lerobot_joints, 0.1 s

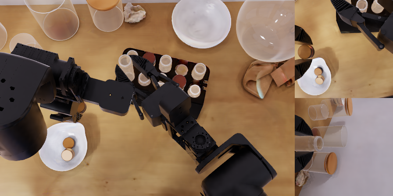R joints 11 -18 34 -106 -5 4 4, 403 41 151, 76 63 -17, 64 -77 0, 28. L joints -69 48 -98 -137 -17 75 -74, 316 141 152, 1 0 -100, -96 27 -1, 28. Camera 149 -4 858, 25 0 -97, 0 -100 0
{"right_j1.pos": 10.8, "right_j2.pos": -17.8, "right_j3.pos": 34.2, "right_j4.pos": -106.2, "right_j5.pos": -4.9, "right_j6.pos": 3.6, "right_j7.pos": 3.8, "right_grip.pos": 30, "left_j1.pos": -69.1, "left_j2.pos": 48.3, "left_j3.pos": -97.6, "left_j4.pos": -137.4, "left_j5.pos": -16.9, "left_j6.pos": 75.3, "left_j7.pos": -74.0, "left_grip.pos": 29}

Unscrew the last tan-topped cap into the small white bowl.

{"right_j1.pos": 10.8, "right_j2.pos": -17.8, "right_j3.pos": 34.2, "right_j4.pos": -106.2, "right_j5.pos": -4.9, "right_j6.pos": 3.6, "right_j7.pos": 3.8, "right_grip.pos": 0, "left_j1.pos": -62.8, "left_j2.pos": 56.8, "left_j3.pos": -100.7, "left_j4.pos": -140.1, "left_j5.pos": -19.0, "left_j6.pos": 68.9, "left_j7.pos": -66.4, "left_grip.pos": 0}
